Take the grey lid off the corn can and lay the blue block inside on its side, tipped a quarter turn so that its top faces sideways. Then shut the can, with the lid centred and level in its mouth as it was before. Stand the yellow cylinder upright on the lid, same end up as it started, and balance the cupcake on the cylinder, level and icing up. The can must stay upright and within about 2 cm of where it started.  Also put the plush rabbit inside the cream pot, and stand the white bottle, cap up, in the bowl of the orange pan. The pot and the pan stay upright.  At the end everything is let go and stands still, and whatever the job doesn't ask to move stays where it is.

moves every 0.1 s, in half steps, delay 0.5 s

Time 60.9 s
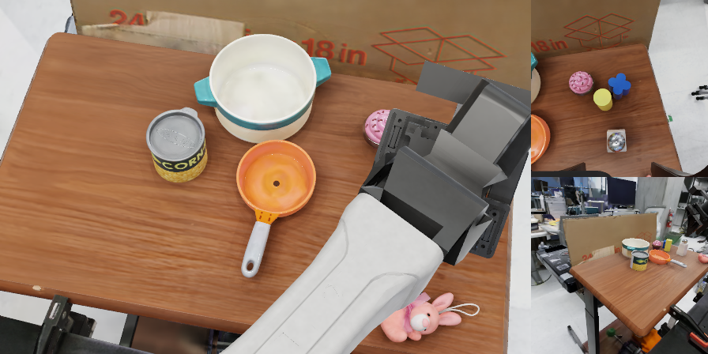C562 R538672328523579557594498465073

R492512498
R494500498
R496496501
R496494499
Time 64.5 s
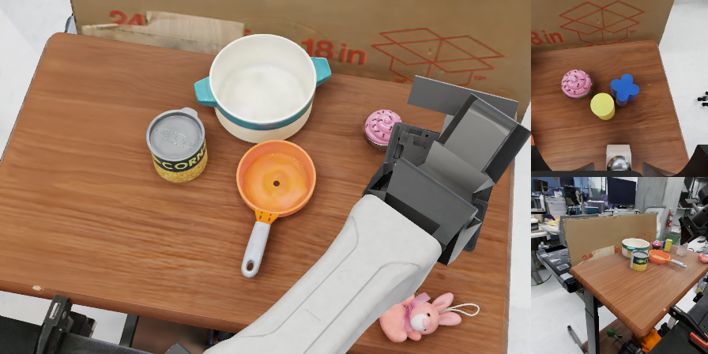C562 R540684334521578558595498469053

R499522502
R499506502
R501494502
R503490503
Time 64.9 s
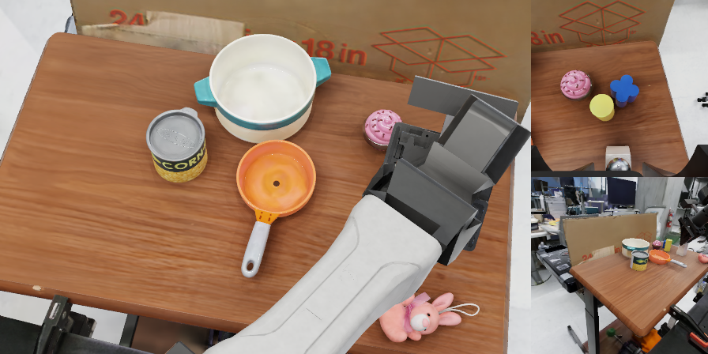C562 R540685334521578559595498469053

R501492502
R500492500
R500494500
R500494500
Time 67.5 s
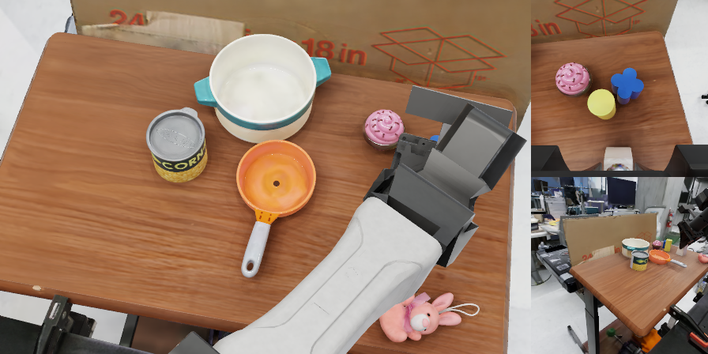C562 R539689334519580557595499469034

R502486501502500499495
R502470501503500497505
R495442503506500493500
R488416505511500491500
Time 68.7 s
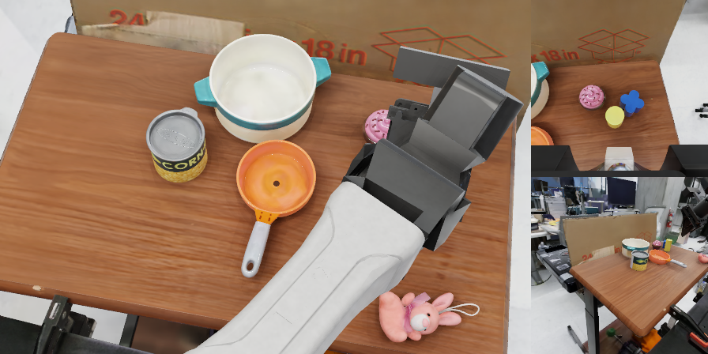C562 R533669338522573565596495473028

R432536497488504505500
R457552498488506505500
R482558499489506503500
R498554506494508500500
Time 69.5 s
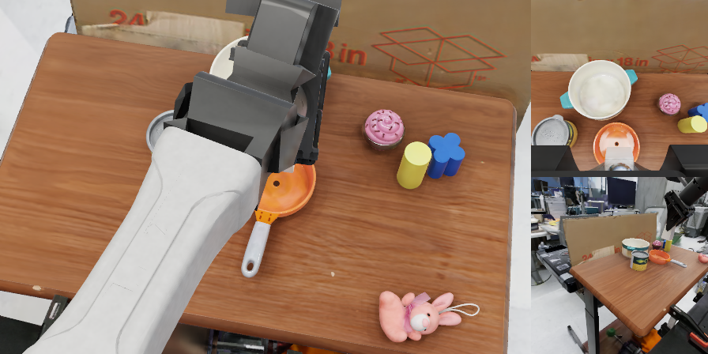C562 R501664345511577563599499484028

R504560509494504500500
R504552507494504500500
R505546506494504500500
R503544503494504500500
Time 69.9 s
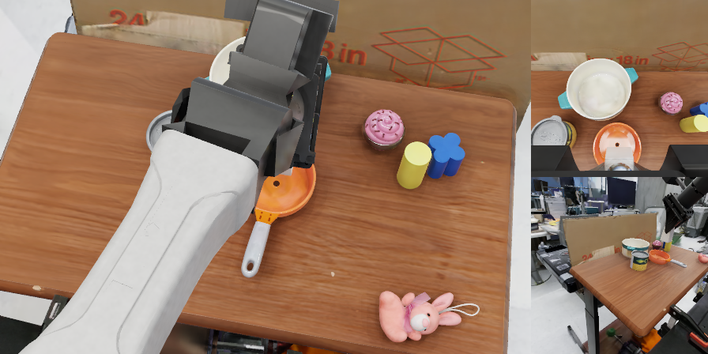C562 R501667345512577563598499482028

R503540503496504501500
R503538503496504501500
R503538503496504501500
R502536501494504500500
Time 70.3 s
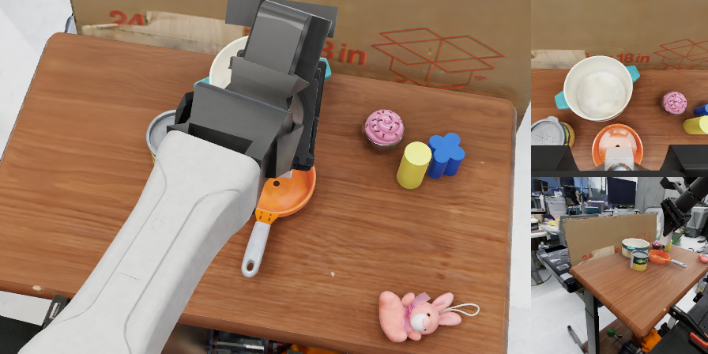C562 R501670346512577563598499483028

R501530496496502501500
R501516498
hold
R503490503
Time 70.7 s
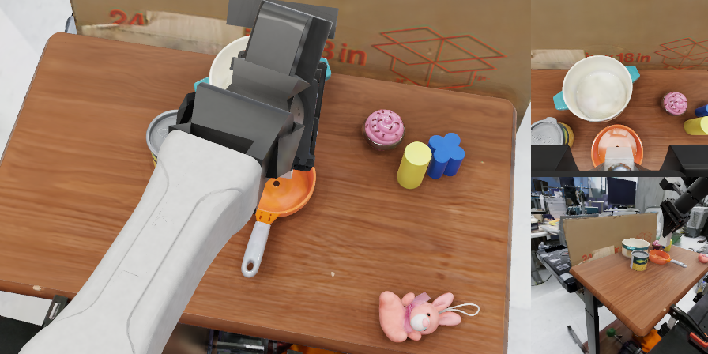C562 R501671347512577563598499482028

R503490503
R502492501
R502492501
R502492501
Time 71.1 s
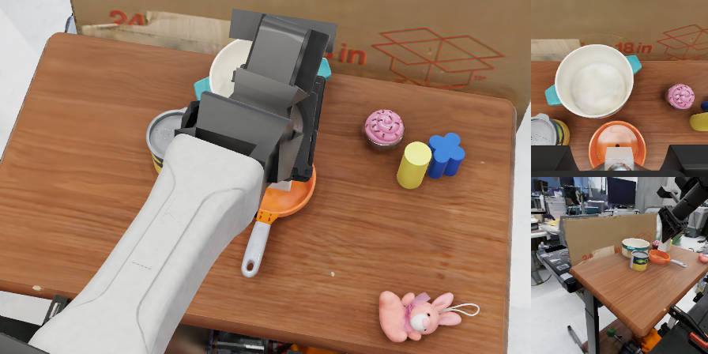C562 R501676346512579560598499481028

R502492501
R502492501
R502492501
R500494500
R500494500
R500494500
R500494500
R499494502
R499494502
R500494500
R500494500
R502502507
R502510513
R503520520
R503534524502500499500
R502548521
R500560515495498503500
R496566507491498504500
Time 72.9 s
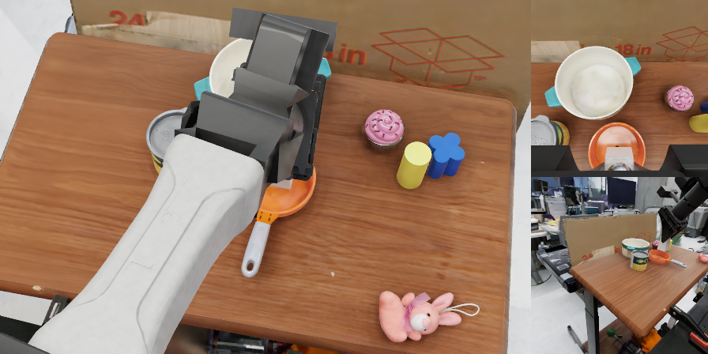C562 R501676347513579561598499481028

R493568502488500505500
R494560500491500504500
R495552503491500504500
R495548503493500502500
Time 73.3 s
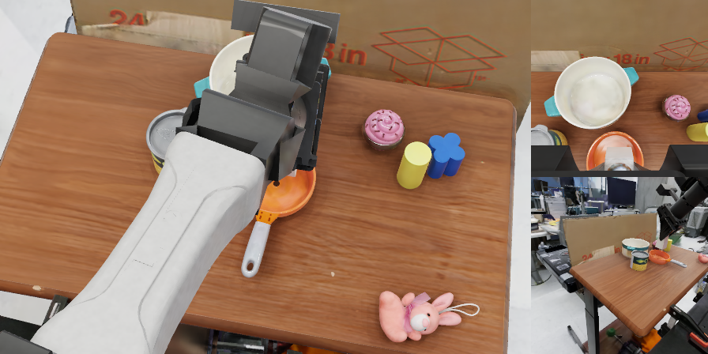C562 R502675350514576564598498481028

R494550500491498504500
R494548500493500504500
R494544500493500502500
R494540500493500502500
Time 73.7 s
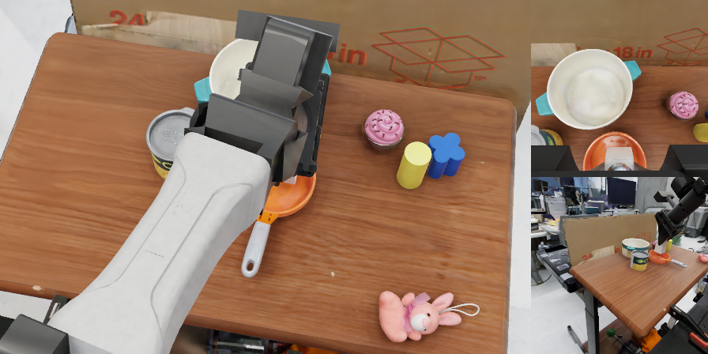C562 R503680350513578562598498481028

R494538500493498502500
R492540498493500502500
R492538498493500502500
R492538498493500502500
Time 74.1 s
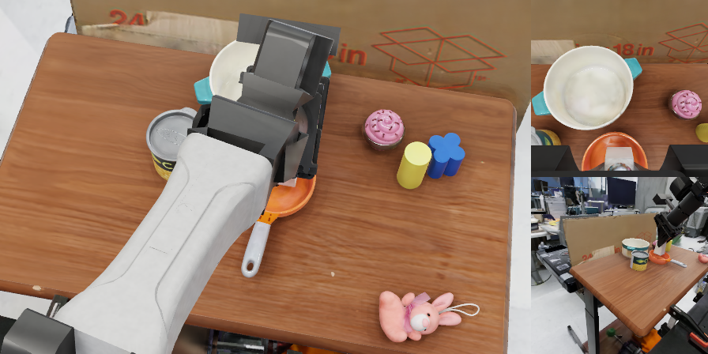C562 R503682350513578561598499481028

R493536496493500502500
R495528494493500502500
R497516495
R501504496
hold
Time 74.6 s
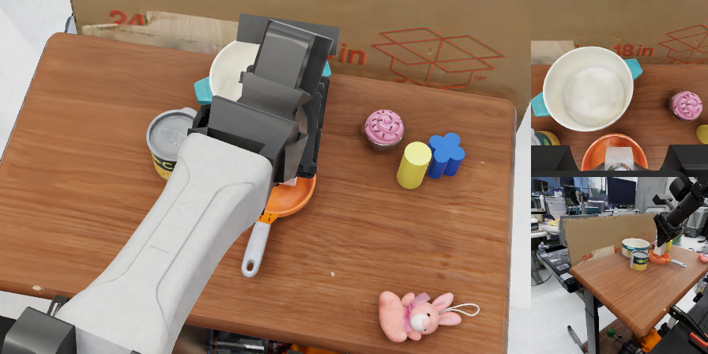C562 R503683351513578561598498481028

hold
R499504498
R499506498
R501506498
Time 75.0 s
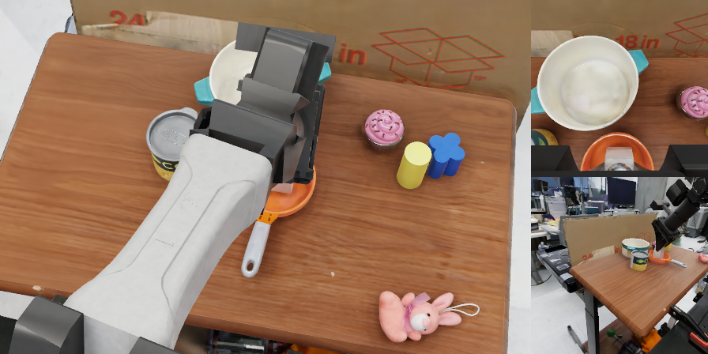C562 R502687351512580559598499482028

R501504498
R500502500500500500524
R500502500500500500524
R500502500500500500516
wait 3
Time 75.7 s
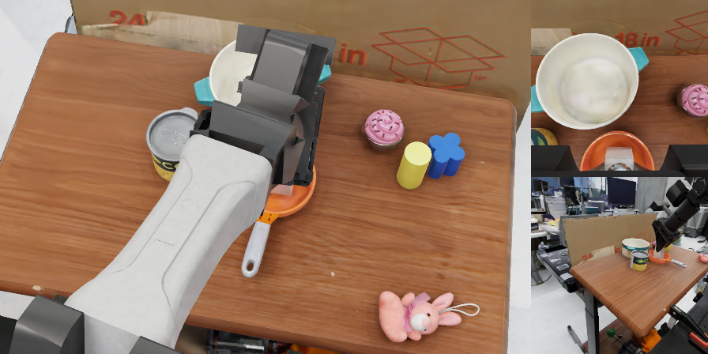C562 R502687350512580558598499482032

hold
hold
R500480500504500499524
R500460500507500498524
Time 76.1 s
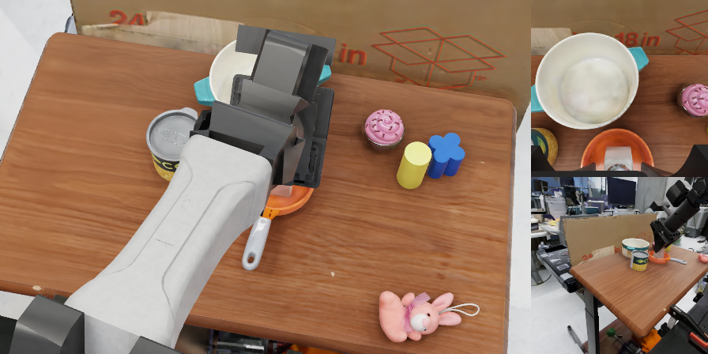C562 R502687350512580558598499481051

R500432500511500497512
R500400500516500494500
R501368490519500493500
R500346479521502493500
R497346451514508496500
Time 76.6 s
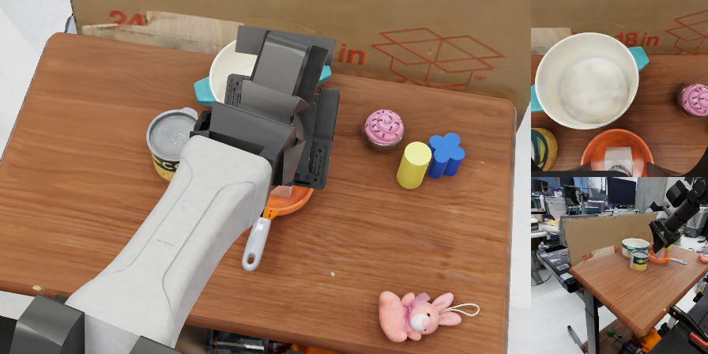C562 R502688350512580558598499481069

R496360426506512502500
R503402395493528508500
R514442371483540516500
R531486357475558522500
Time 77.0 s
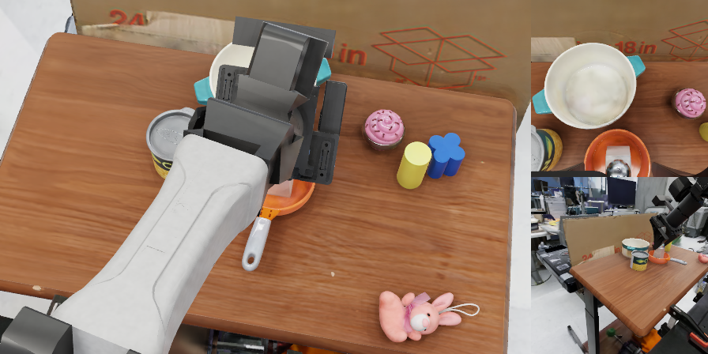C562 R502678350514577563598498481075

R542512354472570525500
R546516363476578524500
R548504370481584522500
R554484386489586516500
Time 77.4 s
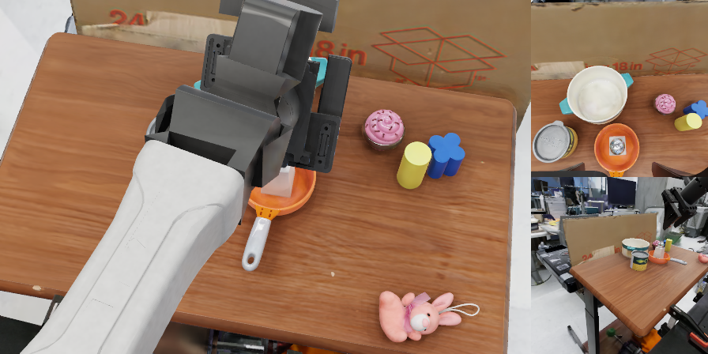C562 R501661342518574565597499475075

R559466396495588511500
R566472417498584506500
R569480433501582502500
R569500464502566499500
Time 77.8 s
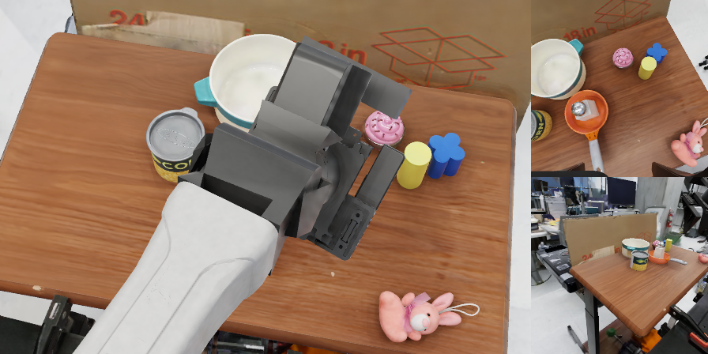C562 R509665323527584546583504444075

R565526485502554499500
R550554500499534502500
R539564509498522501500
R532550513501512498500
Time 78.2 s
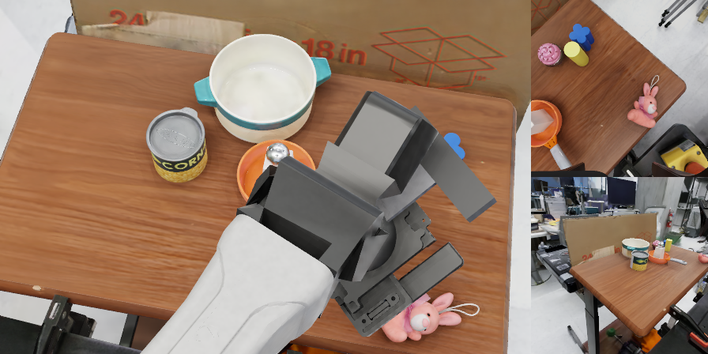C562 R520666308538589525547505412075

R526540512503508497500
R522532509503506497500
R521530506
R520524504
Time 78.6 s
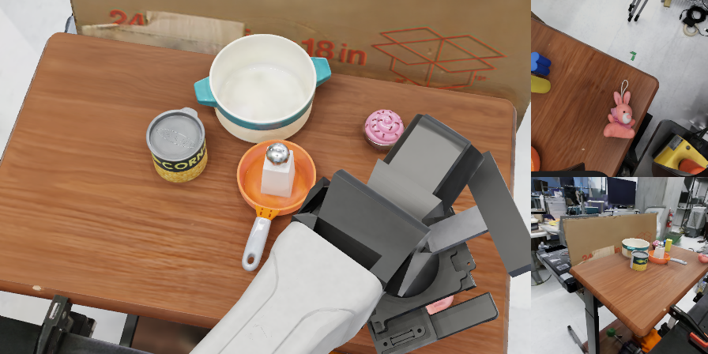C562 R527672306542589516528504404075

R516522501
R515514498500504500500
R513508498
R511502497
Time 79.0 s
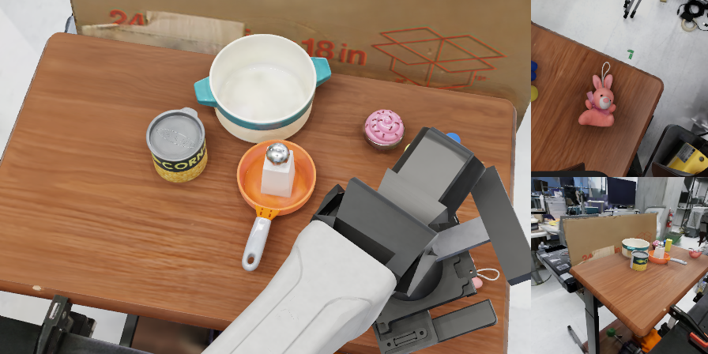C562 R530680308542590514525503403075

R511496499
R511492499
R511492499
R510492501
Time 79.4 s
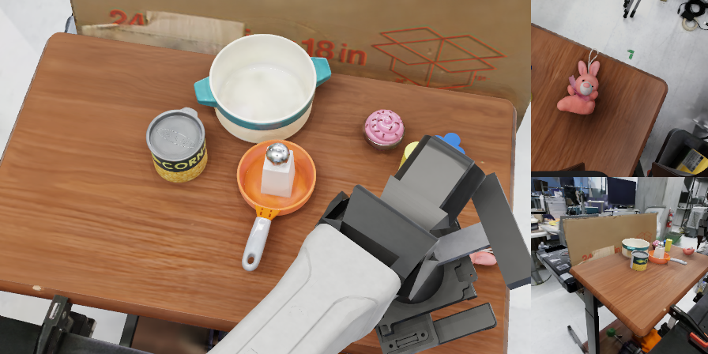C562 R531684308542590514524503403075

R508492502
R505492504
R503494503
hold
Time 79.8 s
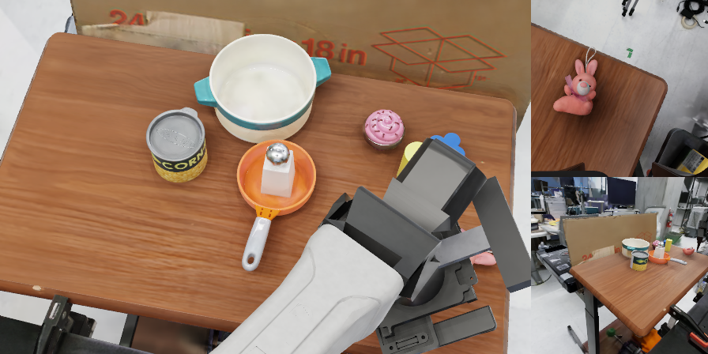C562 R531685308542590513524503403075

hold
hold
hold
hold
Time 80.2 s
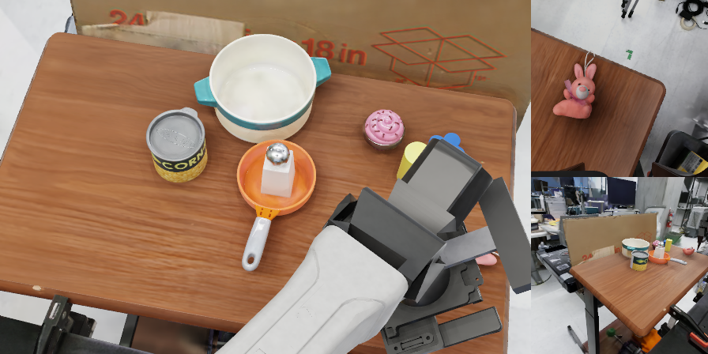C562 R532684308542590513523504403075

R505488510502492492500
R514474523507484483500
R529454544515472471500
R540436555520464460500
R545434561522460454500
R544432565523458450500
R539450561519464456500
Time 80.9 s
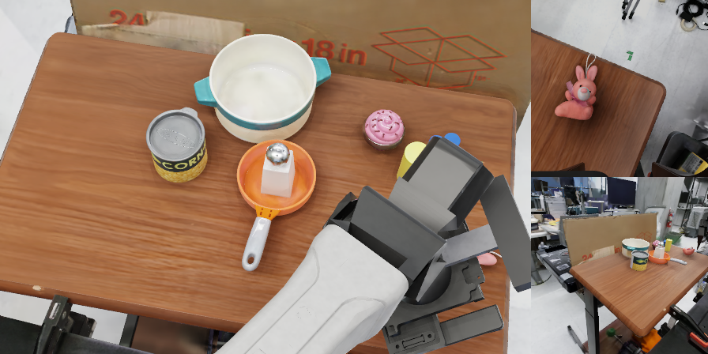C562 R533684308543589514524504403075

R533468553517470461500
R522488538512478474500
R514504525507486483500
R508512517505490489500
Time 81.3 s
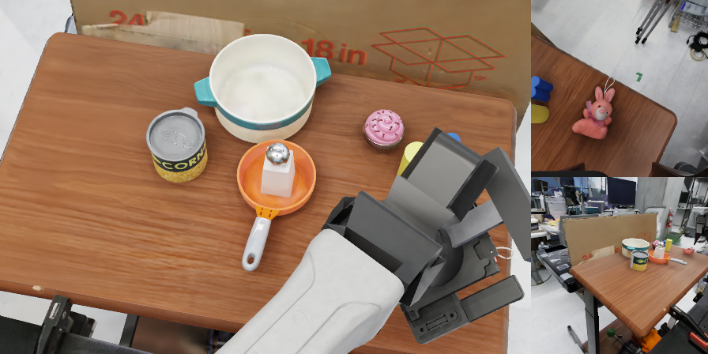C562 R540680315555579528539505408075

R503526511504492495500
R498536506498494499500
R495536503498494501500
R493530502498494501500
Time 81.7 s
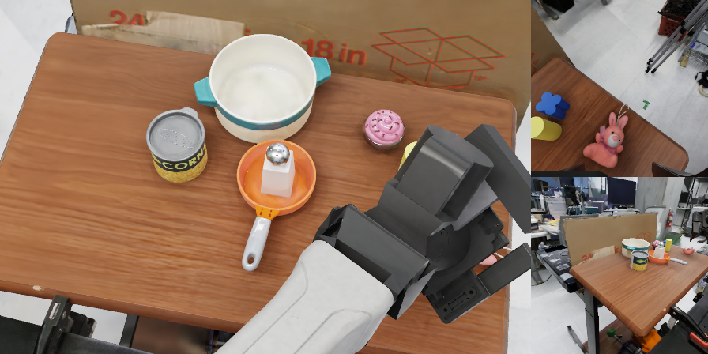C562 R545679320562570537548504412075

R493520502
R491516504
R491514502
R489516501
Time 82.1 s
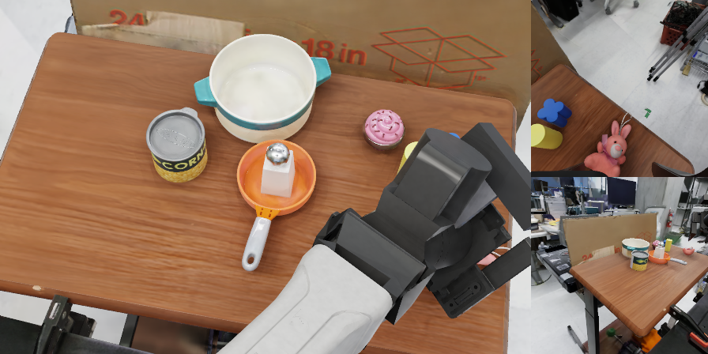C562 R547681322564567539550504413075

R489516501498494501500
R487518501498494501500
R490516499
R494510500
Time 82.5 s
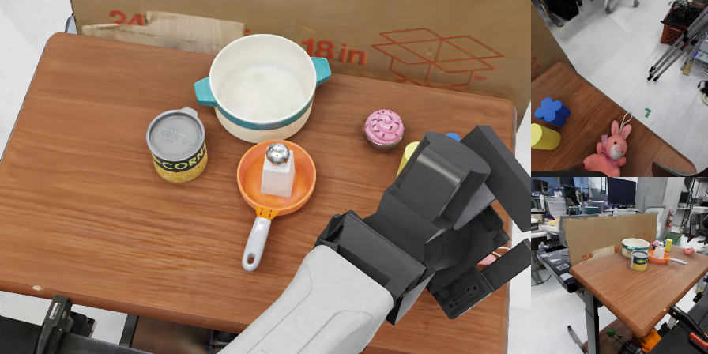C562 R547682322564566539550503413075

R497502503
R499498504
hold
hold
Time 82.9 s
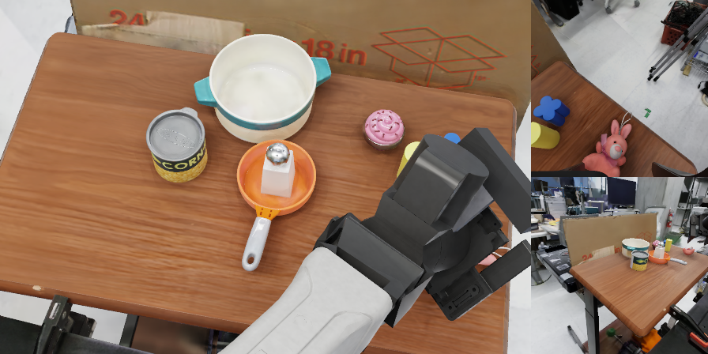C562 R547683322563567539550503414075

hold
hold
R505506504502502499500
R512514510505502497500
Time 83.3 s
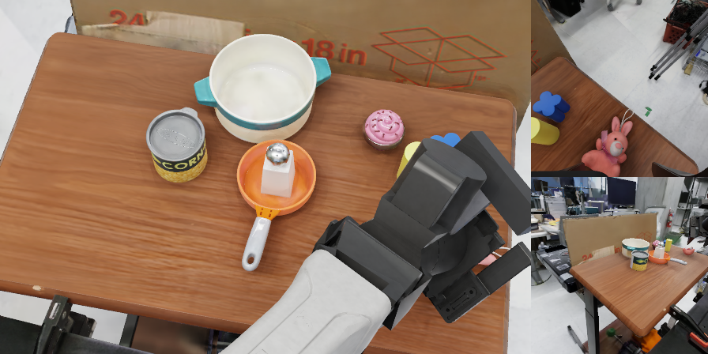C562 R546684322563567540552503414075

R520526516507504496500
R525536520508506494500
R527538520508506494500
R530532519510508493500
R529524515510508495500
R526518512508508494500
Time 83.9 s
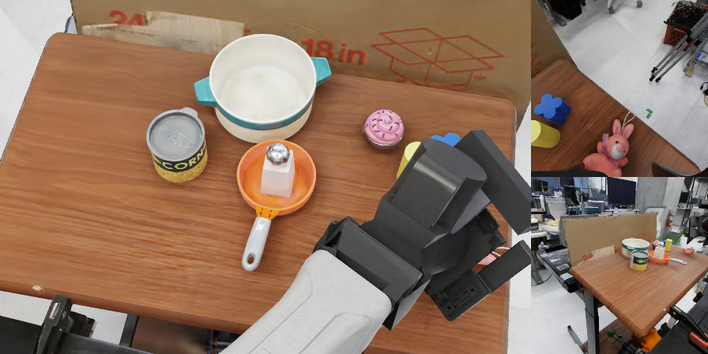C562 R547685323563566541552503414075

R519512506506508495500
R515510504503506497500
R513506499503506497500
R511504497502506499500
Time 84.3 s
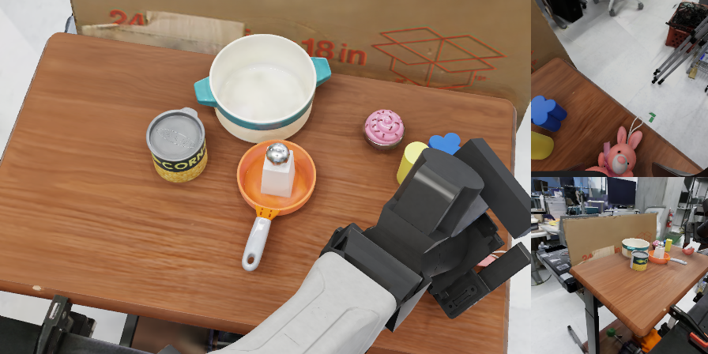C562 R550692327565563543552505414075

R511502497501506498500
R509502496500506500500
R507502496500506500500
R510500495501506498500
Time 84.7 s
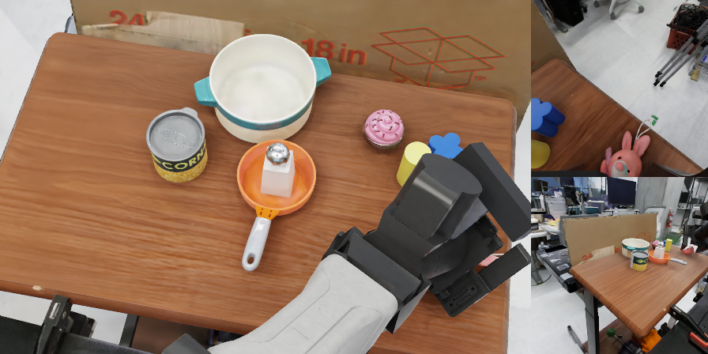C562 R551695328565562543551506414075

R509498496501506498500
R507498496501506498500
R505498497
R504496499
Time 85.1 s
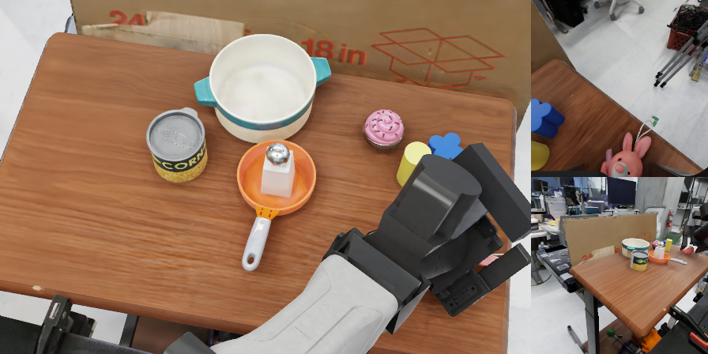C562 R551696328565562544551506414075

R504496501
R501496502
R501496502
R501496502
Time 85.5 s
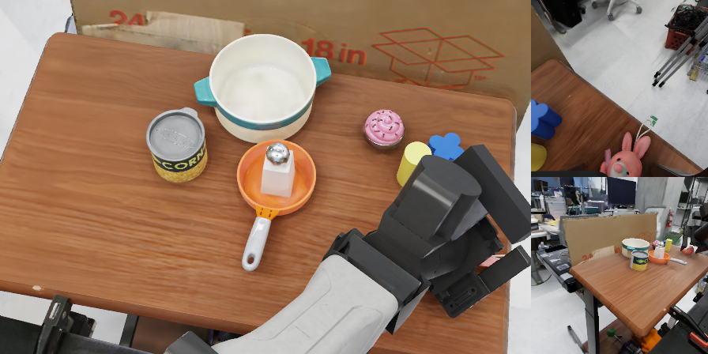C562 R552696327567562542550505413075

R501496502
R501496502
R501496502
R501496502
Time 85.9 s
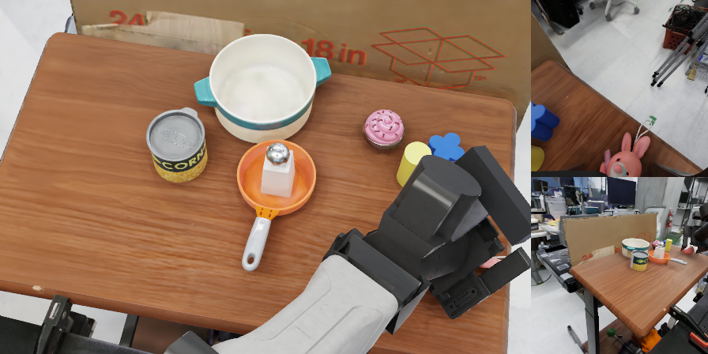C562 R552696327567562541549505413075

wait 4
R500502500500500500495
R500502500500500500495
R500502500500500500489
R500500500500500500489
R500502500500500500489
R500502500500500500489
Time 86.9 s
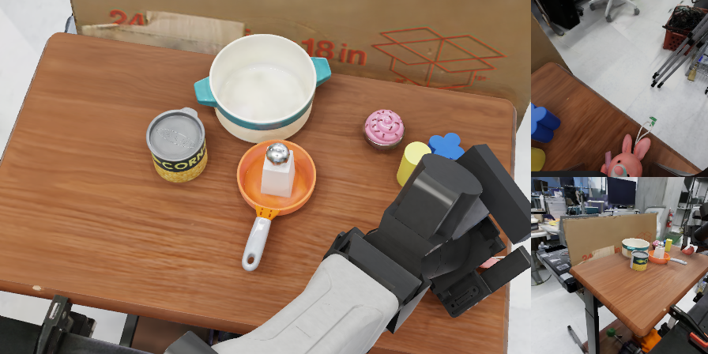C562 R552695328567561542549506413071

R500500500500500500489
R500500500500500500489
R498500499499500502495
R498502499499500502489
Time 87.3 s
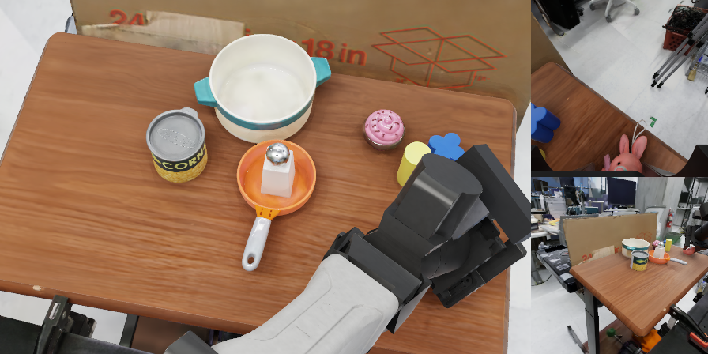C562 R552695328567561542549506413054

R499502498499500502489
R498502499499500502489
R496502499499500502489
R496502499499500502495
